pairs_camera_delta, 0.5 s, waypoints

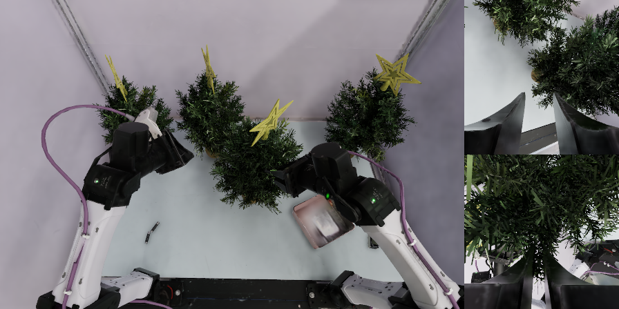R 104 46 682, -50 -22 84, 27 88 39, 12. L -132 3 708, 38 -34 86, 83 -29 -48, 37. Camera 980, -1 -55 -84

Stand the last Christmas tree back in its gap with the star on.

R: position x=+42 y=-28 z=+0 rotation rx=-2.0 ry=+5.5 rz=+5.8 grip=-12 | L: position x=+0 y=+0 z=+0 rotation rx=-0.2 ry=+0.2 rz=-0.3 grip=-1
